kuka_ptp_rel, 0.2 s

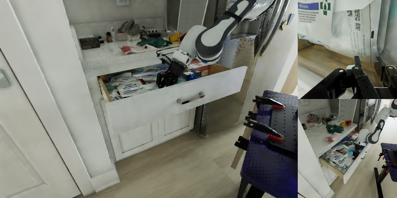R joints -61 61 53 -127 -34 170 -145, 580 108 -143, 25 59 -77, -41 -66 -63, 27. Camera 236 605 194, 55 -66 -51, -79 -61 -6

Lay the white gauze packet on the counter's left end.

PTP_REL {A1 -3.29, A2 0.66, A3 2.45, A4 -1.29, A5 -0.10, A6 -0.74, A7 -0.77}
GRIP(0.0)
